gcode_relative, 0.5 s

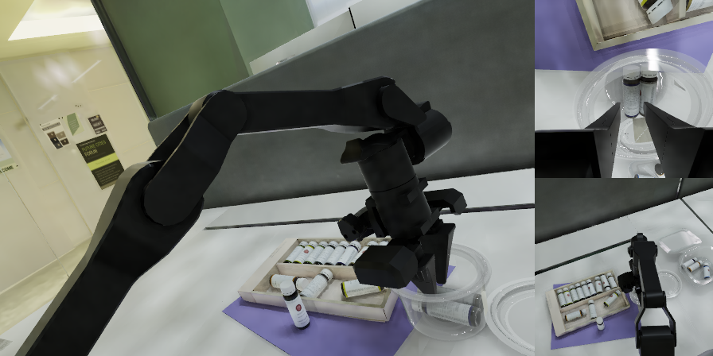R 448 -221 56, -5 -11 -99, 97 -25 -2, 26. Camera 74 -336 359, 75 61 -25, 51 -78 -37

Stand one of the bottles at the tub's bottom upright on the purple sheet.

G91 G1 X-2.9 Y-0.4 Z-18.4 A0.3 B0.6 C-0.2 S26.1
